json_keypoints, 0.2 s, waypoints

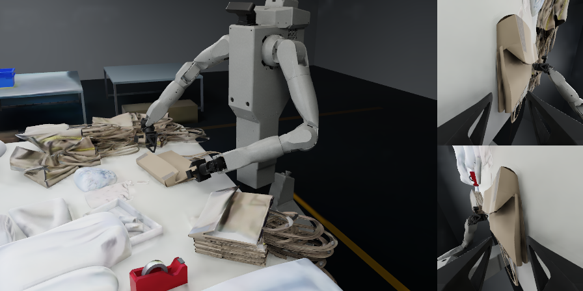R 376 -498 70, 29 82 -49, -18 -45 -87, 62. L 416 -44 70, 8 -88 -48, 3 -48 88, 62. Base. Head 0 52. Camera 1613 1595 960, -60 -72 -34, -77 64 0
{"right": {"points": [340.5, -596.9, 128.6, 382.9, -479.7, 105.9, 368.6, -516.6, 34.7]}, "left": {"points": [407.0, 60.8, 126.7, 417.2, -63.9, 105.7, 414.9, -24.8, 33.5]}, "base": [0.0, 0.0, 0.000], "head": [0.000, 0.908]}

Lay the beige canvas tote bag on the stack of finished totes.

{"right": {"points": [350.6, -590.0, 114.9, 394.1, -472.8, 93.9, 381.2, -509.3, 22.1]}, "left": {"points": [403.0, 50.1, 102.9, 413.5, -74.5, 82.0, 410.8, -35.9, 10.1]}, "base": [-0.2, 0.1, 0.000]}
